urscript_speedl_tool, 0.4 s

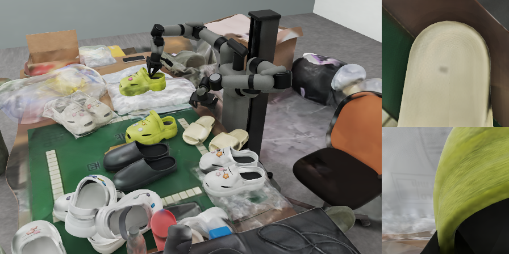R -227 853 1768, -30 95 -12, 38 0 -92, 6. L 71 905 1492, 14 93 33, 92 0 -40, 89. Camera 1013, 0 56 83, 100 0 0

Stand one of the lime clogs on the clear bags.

speedl(in_tool([0.023, -0.111, 0.011, 0.00, 0.03, 0.02]), a=5) # right
rq_move(255) # right
speedl(in_tool([0.000, 0.000, 0.000, 0.00, 0.00, 0.00]), a=5) # left
rq_move(2) # left
